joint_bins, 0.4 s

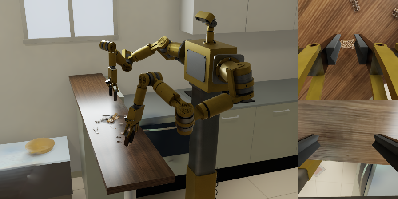R joints -47 41 85 -101 58 134 27, 433 -454 44, 2 1 -100, 5 -100 -1, 91. L joints 14 71 -24 -82 -68 93 -21, 513 182 28, 17 -21 -96, -78 -62 0, 25. Camera 946 1674 835, -33 -88 -34, -94 35 0

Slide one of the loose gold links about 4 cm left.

128 128 128 128 128 128 128 255 129 126 127 125 128 128 128 56
